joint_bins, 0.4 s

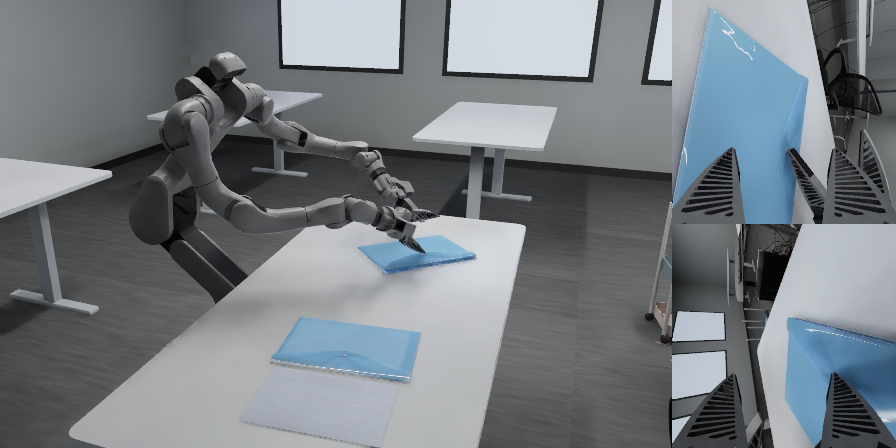R joints -32 8 -32 -75 93 -18 -28, 606 275 92, 57 70 -42, -25 -34 -91, 119. L joints 65 57 -9 -88 -141 43 25, 540 332 72, 65 -49 -58, 47 -35 81, 118. Camera 982 -1666 838, -32 88 -34, 94 34 0

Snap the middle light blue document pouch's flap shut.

129 128 127 133 128 129 133 255 128 128 128 128 128 128 128 255
